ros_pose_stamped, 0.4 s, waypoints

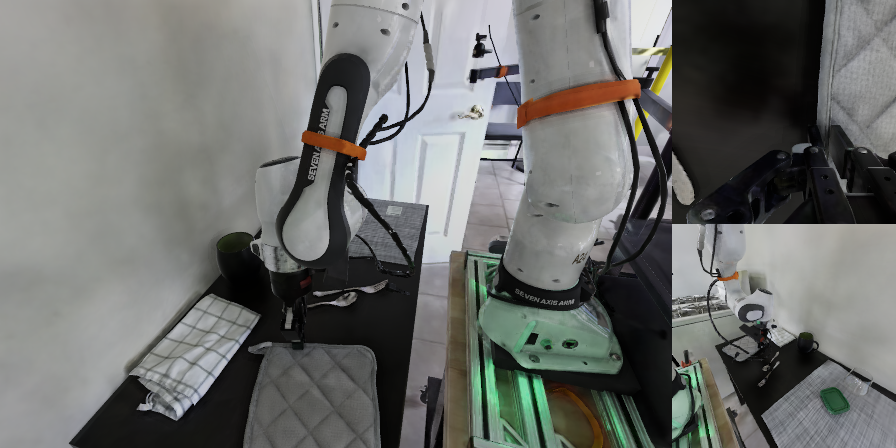R 392 138 33, -7 19 -98, -24 95 20, 10. Camera 176 502 556, 28 -80 -54, -95 -30 -4
pose: {position: {x: 0.3920, y: 0.1378, z: 0.0333}, orientation: {x: 0.121, y: -0.987, z: -0.100, w: 0.021}}
gripper: {position: 0.0097}

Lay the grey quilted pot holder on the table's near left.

pose: {position: {x: 0.4078, y: 0.1441, z: 0.0273}, orientation: {x: 0.123, y: -0.987, z: -0.104, w: 0.014}}
gripper: {position: 0.0001}
